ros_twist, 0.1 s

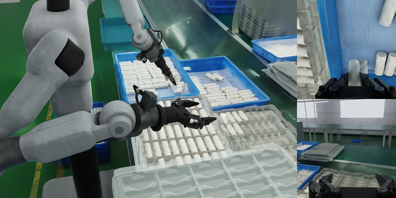R 418 -334 380, 94 25 -23, 26 -97 0, 89. L 474 169 179, 53 -7 -84, 1 100 -8, 25. Camera 85 -1005 926, 18 80 -57, 98 -21 0

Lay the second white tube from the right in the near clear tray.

right_twist: {linear: {x: 0.000, y: 0.000, z: 0.000}, angular: {x: 0.00, y: 0.00, z: 0.00}}
right_gripper: {position: 0.089}
left_twist: {linear: {x: -0.034, y: -0.044, z: 0.172}, angular: {x: -0.26, y: 0.31, z: 0.32}}
left_gripper: {position: 0.015}
